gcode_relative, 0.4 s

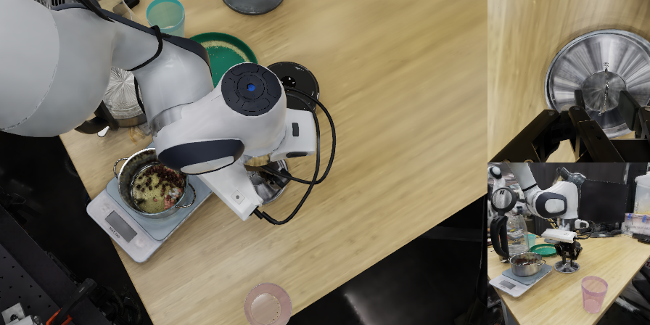R 559 -200 22, 6 -3 -100, 3 100 -3, 41. Camera 339 -367 861, 24 22 -94, 68 -73 0

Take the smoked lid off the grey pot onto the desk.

G91 G1 X11.2 Y4.8 Z42.2 A0.0 B0.2 C0.0 S88.3
